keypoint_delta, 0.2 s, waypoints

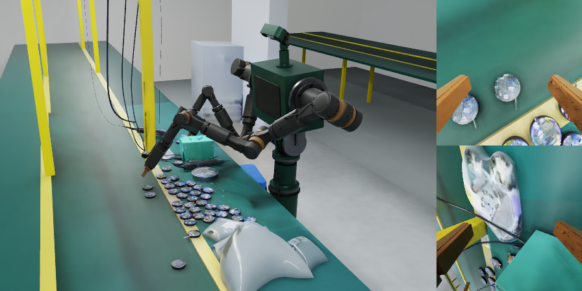R -200 750 2165, -52 83 -19, 79 55 27, 72. L -299 754 1759, -54 84 10, 18 -1 98, 64. Camera 832, 0 34 94, 100 0 0

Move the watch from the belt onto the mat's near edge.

R500500502504502502497497499 L500511500501501504499502496
